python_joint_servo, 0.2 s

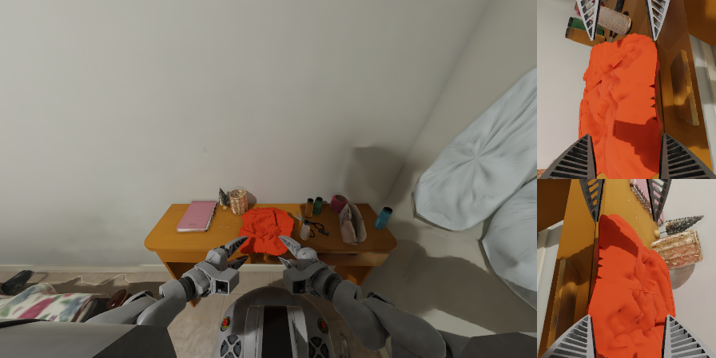R joints -69 -68 -69 -147 -38 -47 -2, 254 -24 74, 76 47 -45, 51 1 86, 70. L joints 119 67 9 -139 35 20 1, 252 124 71, 77 -45 -45, -51 0 -86, 68. Base. Camera -113 23 626, 84 2 -54, 2 -100 0
right.servo_j([-1.205, -1.189, -1.205, -2.565, -0.658, -0.828, -0.042])
right.gripper.move(0.070)
left.servo_j([2.074, 1.163, 0.159, -2.421, 0.616, 0.352, 0.016])
left.gripper.move(0.068)
base.move(0.000, 0.000, 0.000)

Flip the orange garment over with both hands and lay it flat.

right.servo_j([-1.219, -1.188, -1.218, -2.541, -0.679, -0.810, -0.077])
right.gripper.move(0.072)
left.servo_j([2.076, 1.156, 0.180, -2.401, 0.640, 0.339, 0.054])
left.gripper.move(0.072)
